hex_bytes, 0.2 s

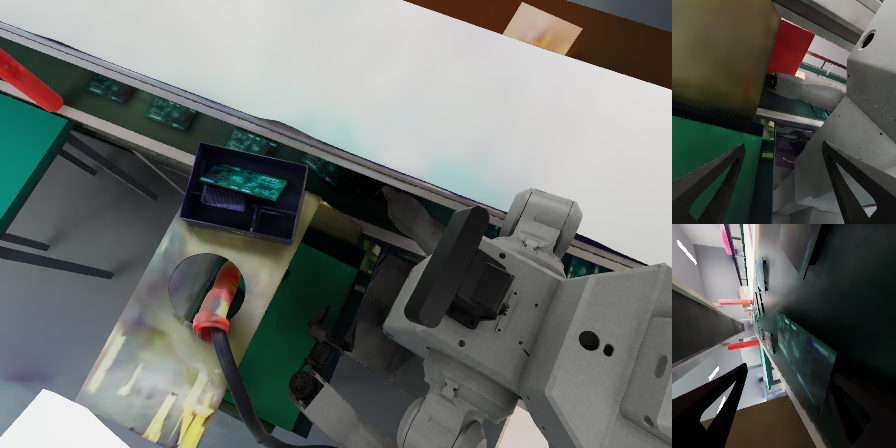R 22 1229 545, -71 34 61, 26 94 -22, 89. L 16 1068 19, 49 21 85, 85 -32 -42, 89. Camera 1275, 0 96 27, 100 0 0

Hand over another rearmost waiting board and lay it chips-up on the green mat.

8008008008007EE7F374C800800800800800800001
